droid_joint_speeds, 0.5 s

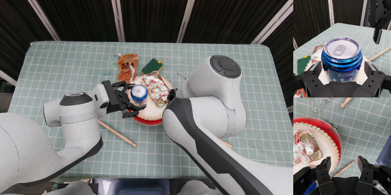R joints 24 -36 -12 -164 8 129 41, 304 -135 214, -5 21 -98, -97 -23 0, 55. L joints -7 -12 -14 -161 -117 131 104, 387 -16 198, 36 -83 -42, -92 -39 0, 85. Camera 123 -38 854, 36 -1 -93, 0 -100 1

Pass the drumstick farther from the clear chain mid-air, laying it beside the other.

[0.00, 0.00, 0.00, 0.00, 0.00, 0.00, 0.00, 0.35, 0.12, -0.29, 0.15, -0.14, 0.58, -0.08, -0.31, 0.00]
